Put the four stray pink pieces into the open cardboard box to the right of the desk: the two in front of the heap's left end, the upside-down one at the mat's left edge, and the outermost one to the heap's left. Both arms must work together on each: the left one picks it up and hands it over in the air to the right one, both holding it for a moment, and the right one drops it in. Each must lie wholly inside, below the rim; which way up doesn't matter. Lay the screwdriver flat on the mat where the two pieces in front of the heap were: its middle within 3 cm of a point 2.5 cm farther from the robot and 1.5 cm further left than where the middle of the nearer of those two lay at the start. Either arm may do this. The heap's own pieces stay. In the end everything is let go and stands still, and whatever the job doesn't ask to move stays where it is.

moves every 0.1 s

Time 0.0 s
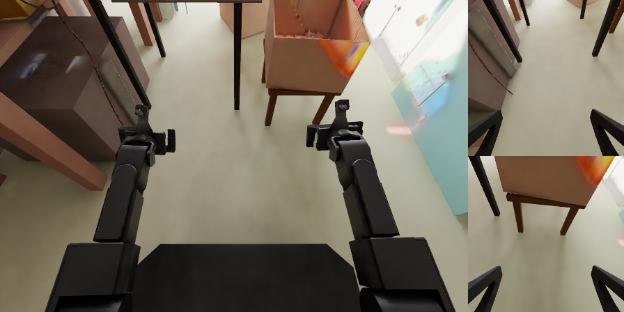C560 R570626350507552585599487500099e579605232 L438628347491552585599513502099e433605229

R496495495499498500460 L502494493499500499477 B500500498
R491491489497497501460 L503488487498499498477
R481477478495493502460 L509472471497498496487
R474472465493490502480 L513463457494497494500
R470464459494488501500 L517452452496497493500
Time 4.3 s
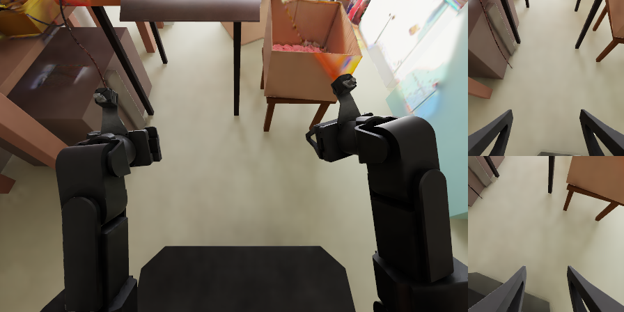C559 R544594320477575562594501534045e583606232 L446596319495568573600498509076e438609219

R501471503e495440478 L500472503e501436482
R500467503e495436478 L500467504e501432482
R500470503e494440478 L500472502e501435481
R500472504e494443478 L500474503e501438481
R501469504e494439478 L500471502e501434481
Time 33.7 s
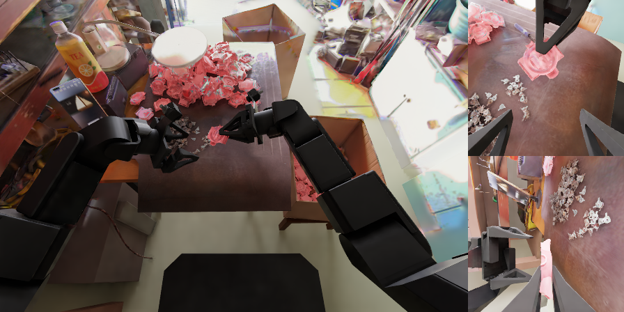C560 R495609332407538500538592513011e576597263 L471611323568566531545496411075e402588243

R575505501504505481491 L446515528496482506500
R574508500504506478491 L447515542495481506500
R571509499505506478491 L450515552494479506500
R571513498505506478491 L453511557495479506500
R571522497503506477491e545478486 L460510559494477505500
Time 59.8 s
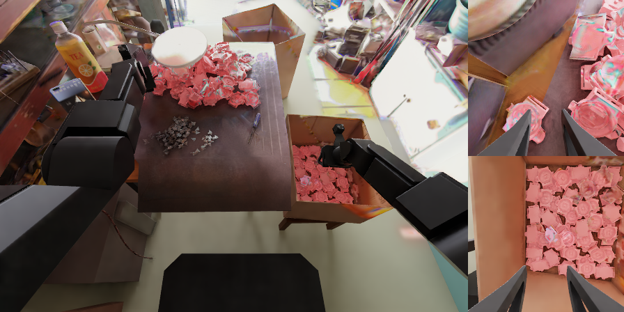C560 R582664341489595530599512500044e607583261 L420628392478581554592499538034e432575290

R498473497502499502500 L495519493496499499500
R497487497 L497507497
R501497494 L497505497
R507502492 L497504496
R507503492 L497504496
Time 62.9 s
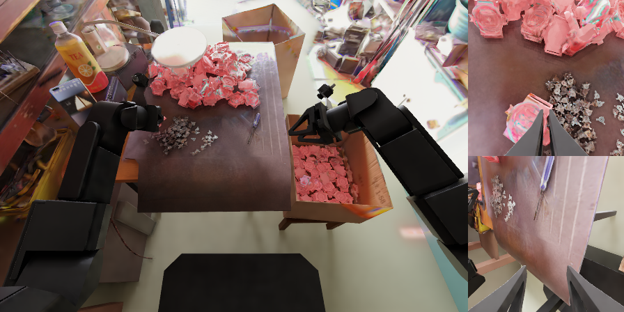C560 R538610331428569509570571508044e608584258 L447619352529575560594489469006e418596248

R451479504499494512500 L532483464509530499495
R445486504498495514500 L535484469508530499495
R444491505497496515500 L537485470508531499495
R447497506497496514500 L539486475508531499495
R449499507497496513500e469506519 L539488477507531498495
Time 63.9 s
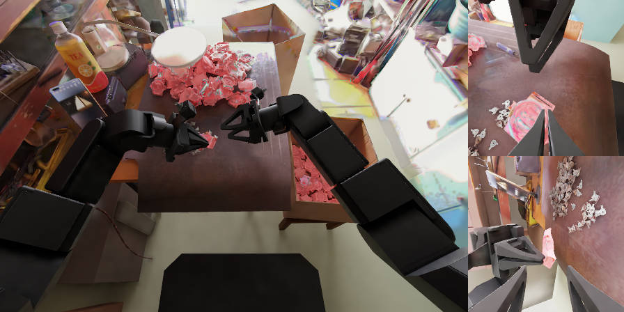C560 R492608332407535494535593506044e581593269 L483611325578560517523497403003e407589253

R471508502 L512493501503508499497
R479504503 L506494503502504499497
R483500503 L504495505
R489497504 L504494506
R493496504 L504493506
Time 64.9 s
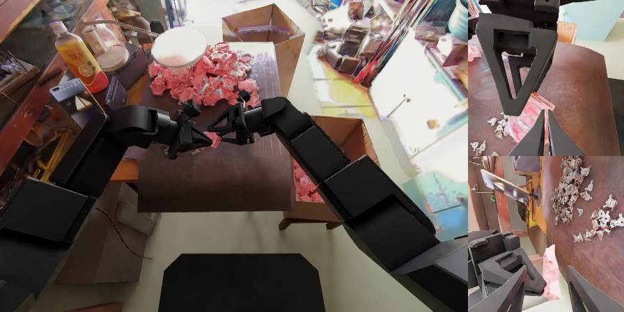C560 R485610332407536494535593507044e575593271 L486610325580559514518499402003e408587256

hold
hold
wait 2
R500499500500500500460
R500499500500500500460
R500499500500500500470
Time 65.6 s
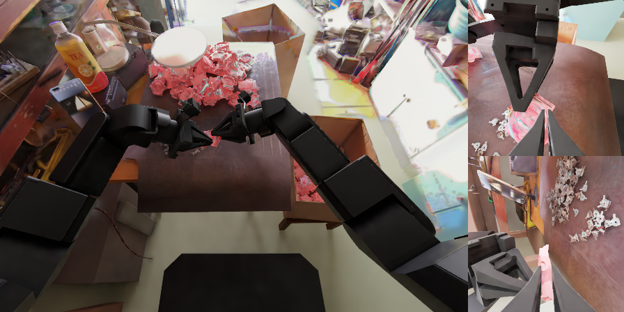C560 R486612333407537494536593506011e575593271 L486609325580559514518499402003e408587256

R498495499501499501490
R498495499501499501490
R498495500501500501490
R498496500
R499496499
R499496499
R499496499
R498496499
R498497499
R498497499
R498497499
R498497499
R498498499
R498498499
R498498499
R498498499
R498498499
R498498499
R498498499
R498498499 L500500499500500500517
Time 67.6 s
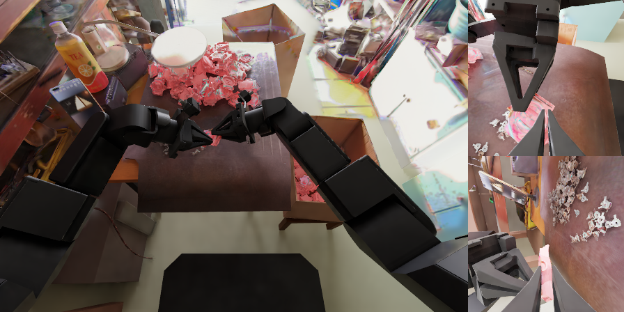C560 R486611333407536495536593507011e575593271 L486609325580558514518500402005e408587257

R498498499 L500500500500500500517
L500500500500500501514
R500502501 L501501498
R500503501 L501501498
R500503501 L501501497
R500503501 L501501497
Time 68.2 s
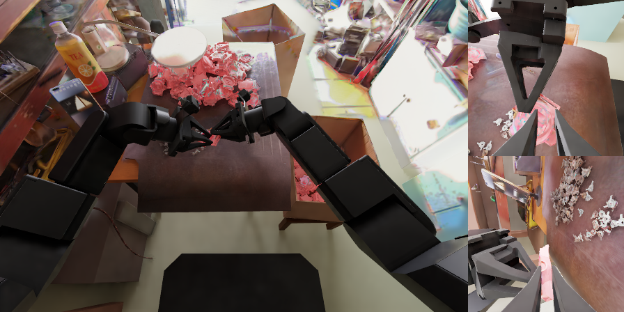C560 R485610332407536494535593507011e575593271 L485608326580558515519500402019e408587257

R500502500 L497494497
L493488496
R510498501 L498487501498493503500
R522496502 L507487506497486506500
R550500502501501492490 L519495510497481506500
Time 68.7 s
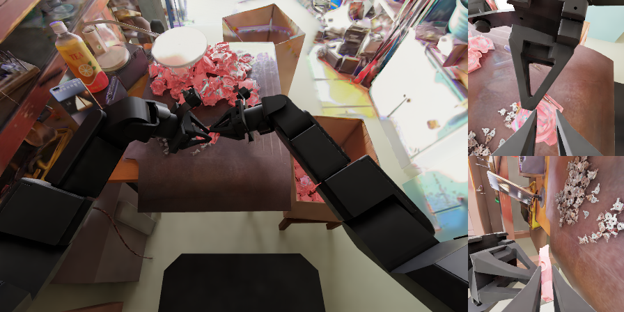C560 R486608333406535496535594507011e577592271 L486606328573565523533497405021e409588256

R572504502502503485491 L529505514496477506500
R587509501505504478491 L530512520494474507500
R589510499506505476491 L522513528493473508500
R591515497506505474491 L513518537492471510500
R593520496505506474490 L511520543491470511500
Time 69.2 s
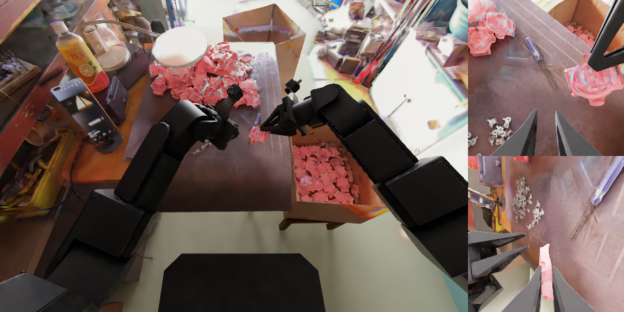C560 R523611336424565509565575511011e600585266 L501615338545578542572496431020e434599258

R584527499504507475491 L536510539493476506500
R579532498504507475491 L548506538494479504500
R578540500503507474491 L532513533494481505500
R579545500503508474491 L520518527494484505500e531483530
R575554501502508475491 L507517519495490504500e512485524
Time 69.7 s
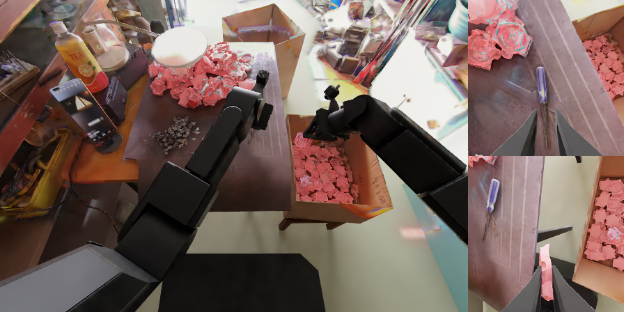C560 R555625340457586527590542510011e614578261 L517620353523586547591498459020e459596269

R573560500501508476491 L501511514497495504500
R567568499499508479491 L498504509498496501500
R563572498498507482491 L500501504
R551578496496506487491e484513502 L498497505e491493510
R535581494495505492491e474517508 L497496505e488492511
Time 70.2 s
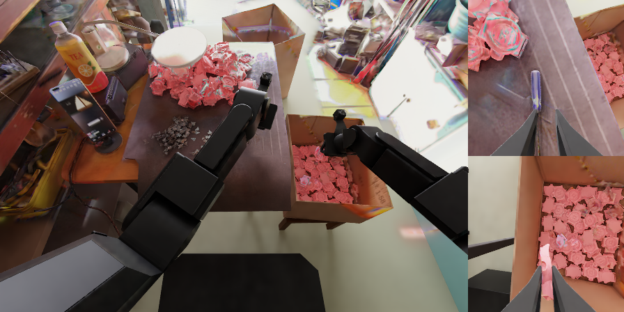C560 R575655345483592535598516506011e611579262 L520623354522587544592496462020e460594273

R524572492495505497491 L492496507502500502500
R529561491494505496491 L484499508501498502500
R532539495496504495491 L490499505
R530522500497504495491 L496498503
R521509499498502496491 L498498502e491494508
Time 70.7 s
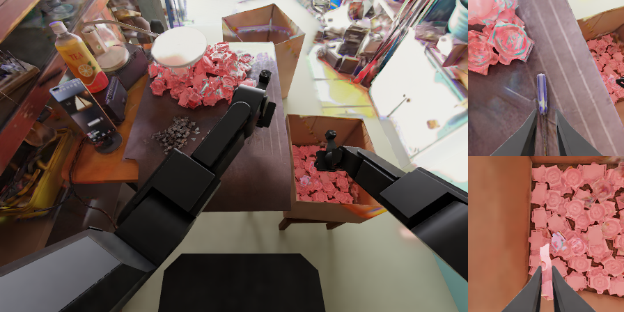C560 R578676343484593532599516502011e601584268 L518622356520587545593498463020e458593275

R517505497498502496491 Le492495507
R516501497499501497491 L498499501
R516500498499501497491 L503500498
R516501497498501497491 L504500498
R516501497498501497491 L503500498
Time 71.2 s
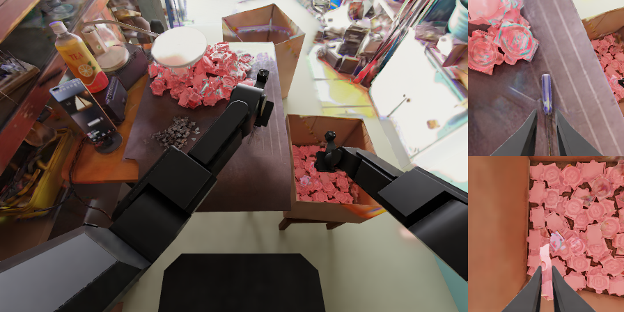C560 R579677343485594532599515502011e600584268 L516622357519587546593499463020e456592277

R515499499 L503500498
R510498501 L503500498
R508498501
R507499499
R504499499
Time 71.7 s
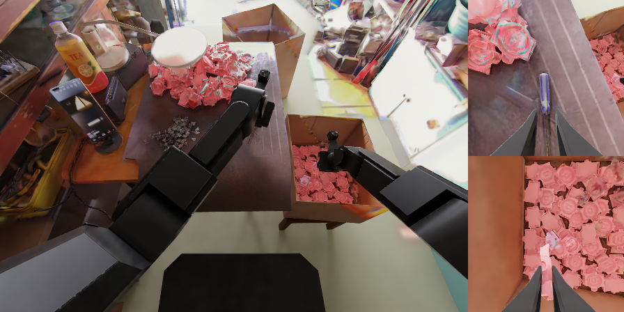C560 R582677343486594531599514501011e600584269 L517622356519587545593499463020e456592277

hold
hold
hold
R499500499500500500536 L501505505500499500520
R499500499500500500536 L502511509500497500520
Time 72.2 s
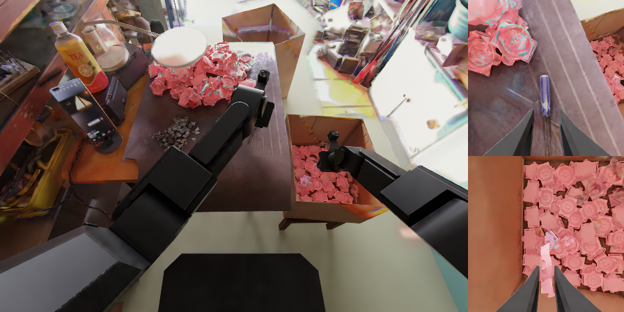C560 R582677343487594531599514501026e601583268 L516624357519587546593499464033e456592277

R499490499500500500529 L501518511499496501512
R499480498500500500509 L506518511499497500500
R496462499 L505513507
R494455494 L501509503e499493508
R490450496502499503500 L500503502e495494508
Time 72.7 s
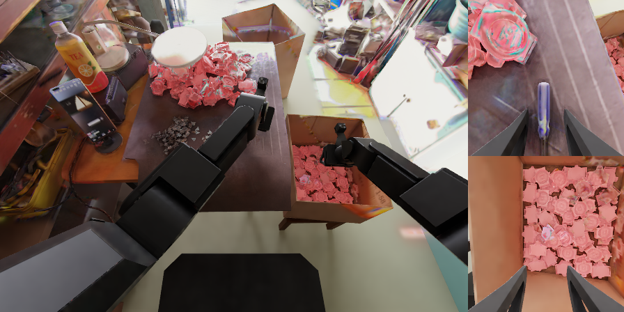C560 R584663342490595529599511500044e609581263 L519631359519587546594497467039e459590279

R489448500503499503500 L499499503
R488460500503498503500 L492500504
R490474498502498502500 L492500504
R494491495 L493500504
R496499495 L495499503
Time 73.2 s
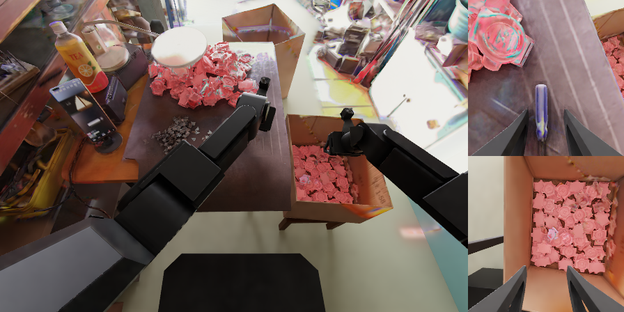C560 R581649343488594532599512502044e615578260 L519631360518587546594498467039e459589280

R499502495 L497499502
R499502495 L498499501
R499502496
R499501497
hold
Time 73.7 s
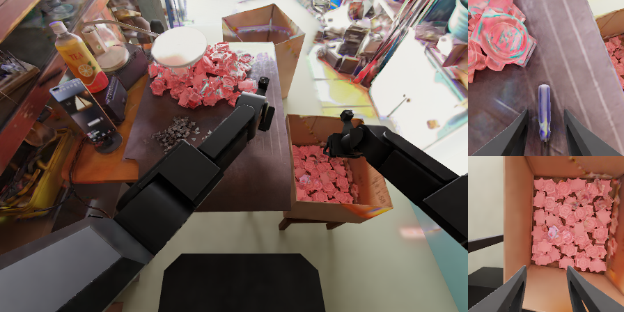C560 R581650342487594531599513502044e615578259 L518631360517587546594499467039e458589280

Re498503496
Re498503497
R498501499
R496501499
R497500500
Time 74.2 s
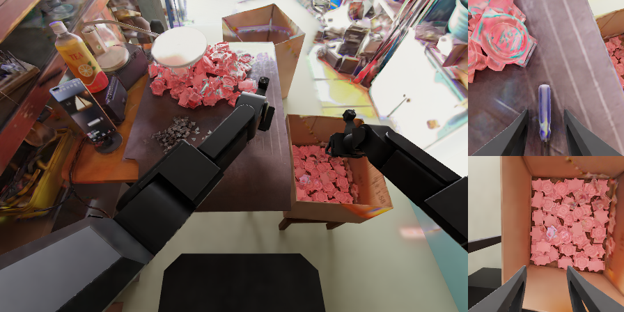C560 R583649342488594532599512501044e615578258 L518631360517587546594499467039e458589280

R497500500 L500499500500500500461
R497500500 L500499500500500500461
R497500500 L501499500500500500475
L500499500500500500490
L501499500500500500490
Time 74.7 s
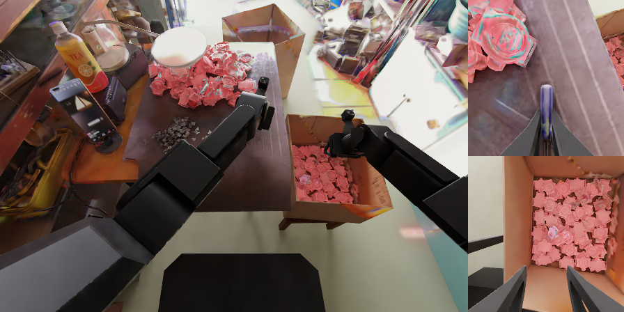C560 R581649342487594532599513501044e614579258 L518631360517587546594499467011e458589280

L501499500501500500490
hold
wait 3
L500490499
L500481499
L480476496
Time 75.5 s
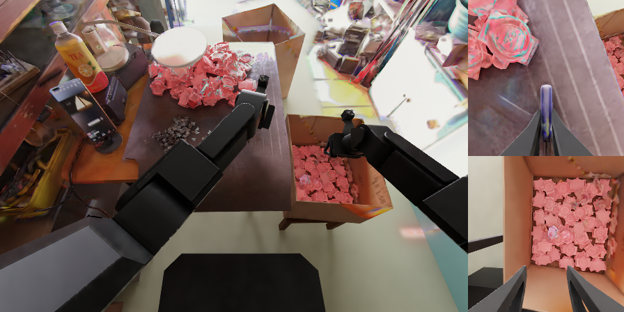C560 R581649341488594532599513501044e614579258 L517628360517588545594499467011e456589279

L458475492
L435485488
L430498481
L430502483
L430498490
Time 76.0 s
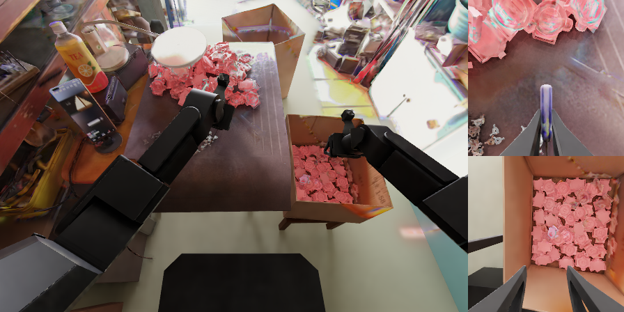C560 R581649341488594532599513501044e614579258 L487624355517587546594500466011e432591272

L429495505
L429497513
L431499525
L432503534
L434498544499497500490
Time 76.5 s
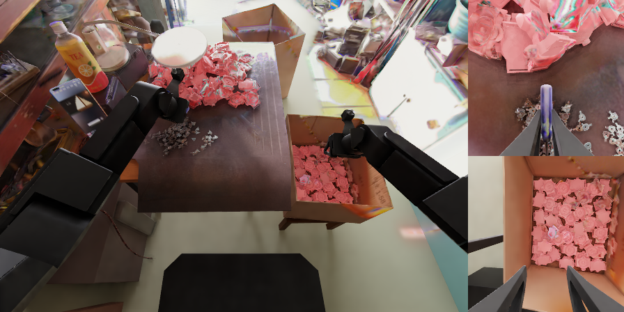C560 R581649341488594532599513501044e614579258 L457624364519586547593499463011e414584270

L436498545499497500490
L448511533498496501490
L460524521497496500490
L480527507497498500490
L491525500497498500490
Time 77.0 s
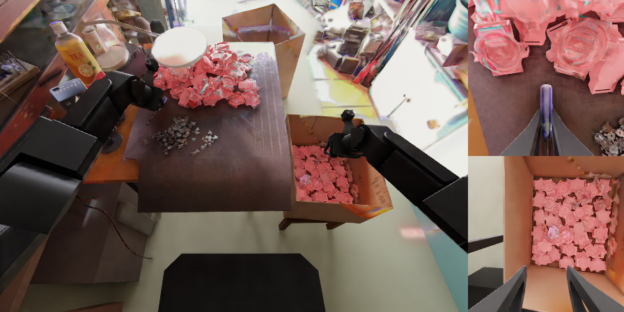C560 R581649341488594532599513501044e614579258 L438629376517587547594499466011e411574279

L502512499
L503505499
L506501500
L506501500
L506501500
L506501500
L505501500
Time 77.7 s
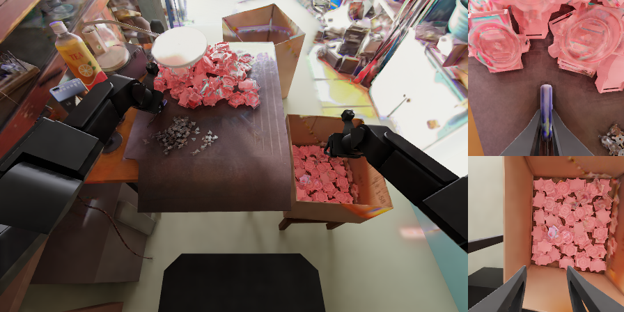C560 R581649341488594532599513501044e614579258 L438631376517587547594499466011e411574279

L503500500
hold
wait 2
L500499501500500500525
L500499501500500500525
L500499501500500500521
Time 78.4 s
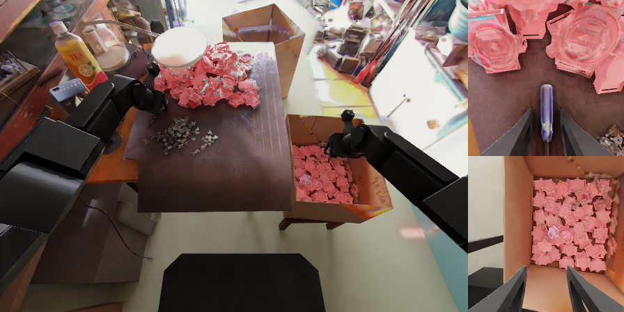C560 R581649342488594532599513501044e614579258 L438631376518587546594499466033e412575279

hold
hold
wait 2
L500491499
L500482499
L497472481
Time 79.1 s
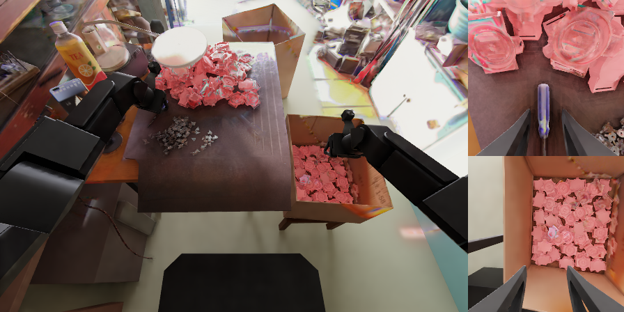C560 R581649341488594532599513501044e614579258 L440628375517588545594499466035e411575278

L492467463
L485475453
L484485453
L492486469
L494486481
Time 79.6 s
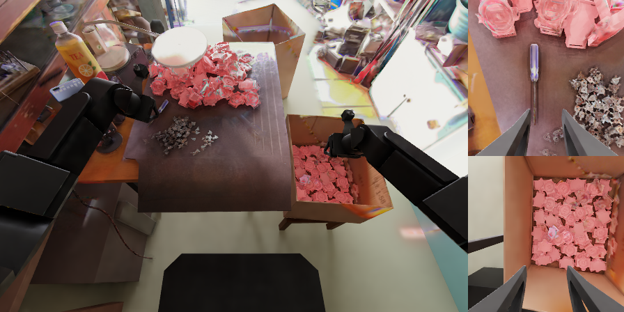C560 R581649342488594532599513501044e614579258 L438619359518587546594499465035e402579263

L494491491
L492496493
L492499495
L492499495
L491499495
L492499495
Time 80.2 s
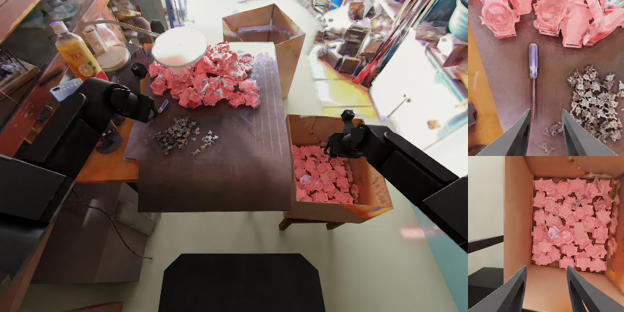C560 R581649342488594532599513501044e614579258 L437618358518586547594499465035e401579261

L493499496
L497499499
hold
hold
hold
L504500500504497500540
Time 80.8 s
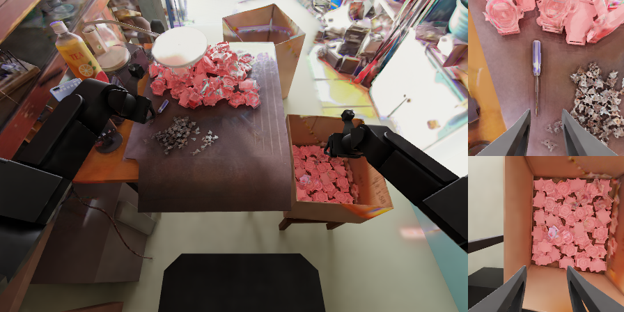C560 R581649342488594532599513501044e614579258 L436618357517586548594499467041e401580260

L509500500508495499540
L525502498517493498528
L538501499525490497509
L557504498528490493500
L560504503529489493500
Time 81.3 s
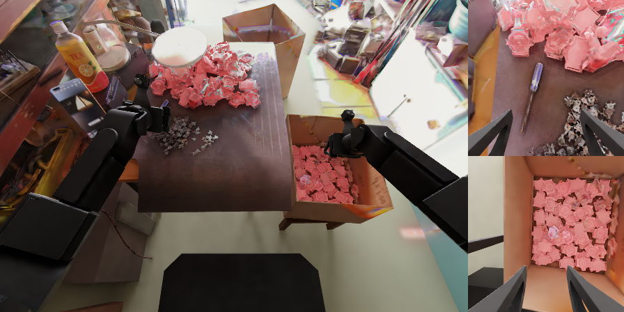C560 R581649342488594532599513501044e614579258 L444617359505559581599508489076e411591250

L558503511528489494500
L557506517526489494500
L550513516520490495500
L545518513514492496500
L532513511509495498500
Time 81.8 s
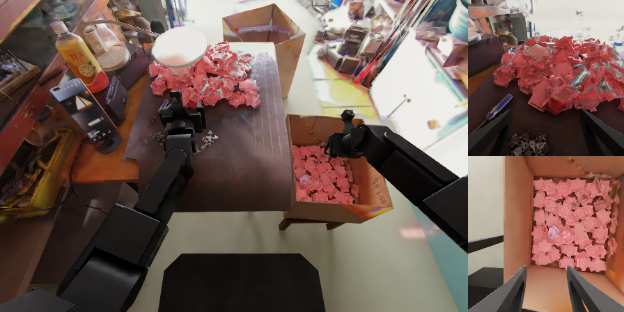C560 R581649342488594532599513501044e614579258 L464618365490519598599500510076e437603249

L524511509504497499500
L512500509
L510497507
L508496504
L508497504
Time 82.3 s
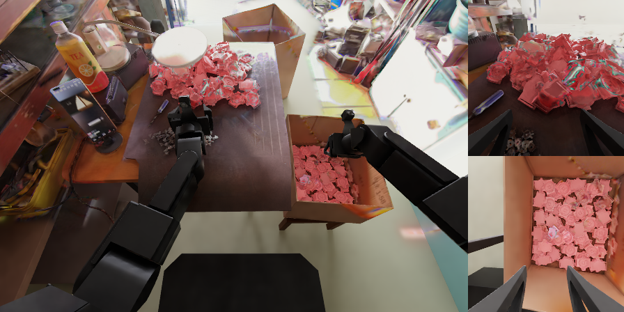C560 R581649342488594532599513501044e614579258 L466620366488517598599500512076e442603251

L508497504
L508497504
L505497502
L502498501
hold
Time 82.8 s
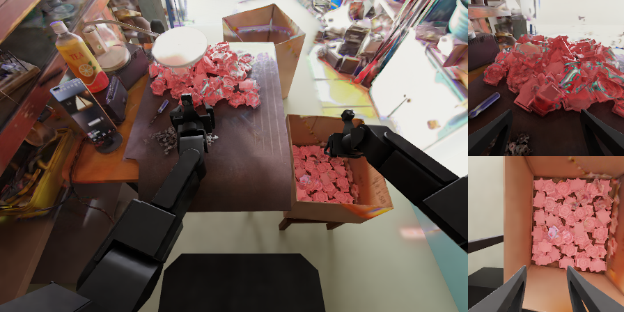C560 R581649342488594532599513501044e614579258 L468619367488517598599499512076e442603252

hold
L501500505501505500500
L500501510502511500500
L493503518503515501500
L482505522504516503500
L482507521501510503500
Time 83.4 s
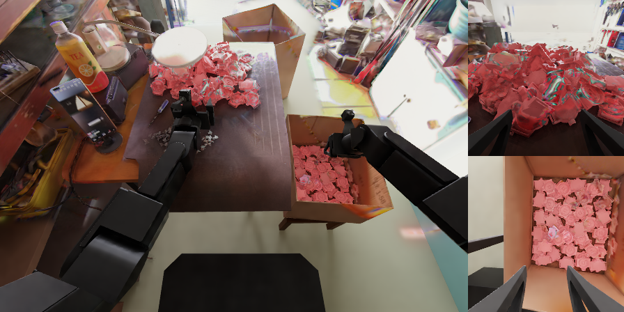C560 R581649342488594532599513501044e614579258 L470619374511510599599498489076e436600257

L487508517499503503500
L496506510
L498505506
L498503502
hold
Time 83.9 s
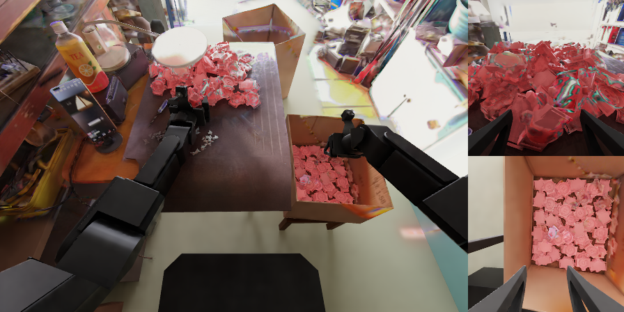C560 R581649342488594532599513501044e614579258 L468621379512511599599500488076e434597262

hold
hold
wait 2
L498499500
hold
L499499501500500500466
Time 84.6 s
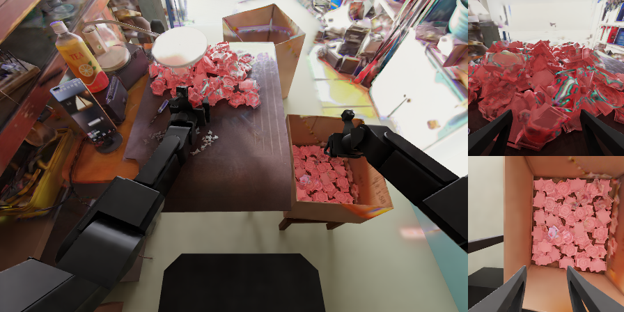C560 R581649342488594532599513501044e614579258 L468621379512511599599499488070e434597262

L499499502500500500466
L499499502500500500479
L499500500500500500483
L499500500500500500483
L499500500500500500483
L499498498499501502490
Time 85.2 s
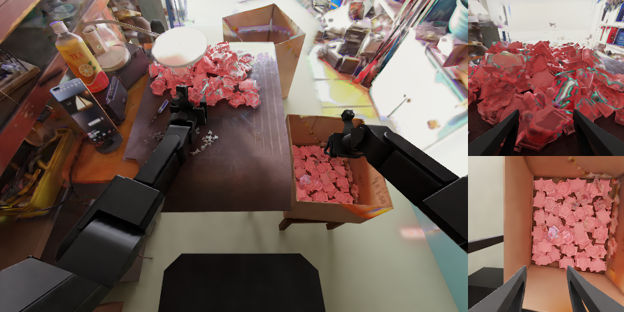C560 R581649342488594532599513501044e614579258 L468621379513512599599499487060e433597263

L500495496498503504490
L498490495496507510490
L496487494494511515490
L493485497494513517490
L493483503495513517490
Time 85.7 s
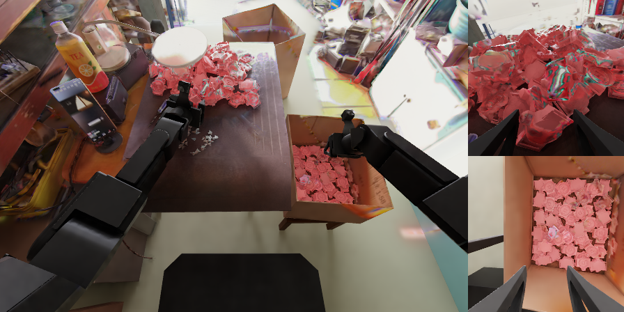C560 R581649342488594532599513501044e614579258 L468621377524529593594516470060e424593264

L495482506495513517490
L495485505495513518490
L494489504494513518490
L493491504493513518490
L493490505495512517490
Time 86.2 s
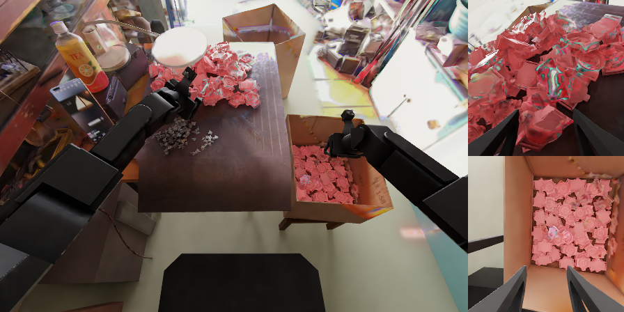C560 R581649342488594532599513501044e614579258 L468617378534549580576536446060e414582273

L491491505495510515490
L492496503496506510490
L491499503498503507490
L493502500498501504490
L493502500
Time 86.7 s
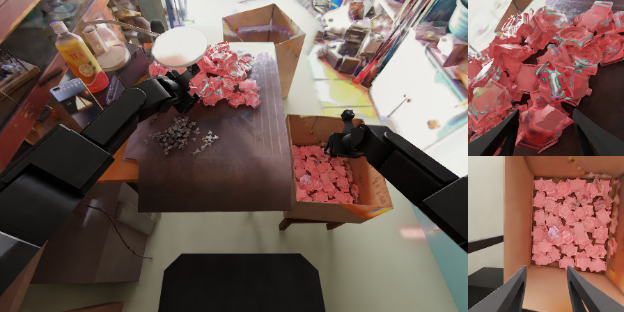C560 R581649342488594532599513501044e614579258 L468615380535557574566541437060e412576278

L493500500
L493500500
L493500500
L495499500
L498499500
